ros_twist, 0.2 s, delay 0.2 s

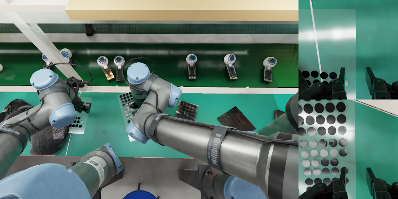R 352 44 51, 0 0 -100, 34 -94 0, 32. L 325 352 54, 0 0 -100, -4 -100 0, 32. Camera 79 0 758, 41 2 -91, 2 -100 -1

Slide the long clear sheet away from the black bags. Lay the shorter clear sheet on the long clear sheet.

right_twist: {linear: {x: -0.003, y: 0.000, z: -0.040}, angular: {x: 0.00, y: 0.00, z: 0.02}}
right_gripper: {position: 0.029}
left_twist: {linear: {x: 0.002, y: 0.001, z: -0.042}, angular: {x: 0.00, y: 0.00, z: 0.00}}
left_gripper: {position: 0.029}
